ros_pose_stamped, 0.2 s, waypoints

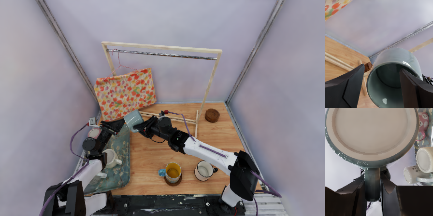R 309 144 307, 56 80 -22, -13 -17 -98, 17. L 364 236 294, 87 -42 26, -42 -35 84, 56. Camera -55 1 873, 66 1 -75, -1 -100 -3
right_pose: {position: {x: 0.3090, y: 0.1437, z: 0.3073}, orientation: {x: -0.743, y: 0.238, z: -0.185, w: 0.598}}
right_gripper: {position: 0.0165}
left_pose: {position: {x: 0.3643, y: 0.2355, z: 0.2939}, orientation: {x: 0.580, y: 0.180, z: 0.581, w: 0.543}}
left_gripper: {position: 0.0564}

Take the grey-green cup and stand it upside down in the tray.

right_pose: {position: {x: 0.3090, y: 0.1433, z: 0.3108}, orientation: {x: -0.741, y: 0.236, z: -0.187, w: 0.600}}
right_gripper: {position: 0.0000}
left_pose: {position: {x: 0.3373, y: 0.2560, z: 0.3011}, orientation: {x: 0.642, y: 0.161, z: 0.563, w: 0.495}}
left_gripper: {position: 0.0561}
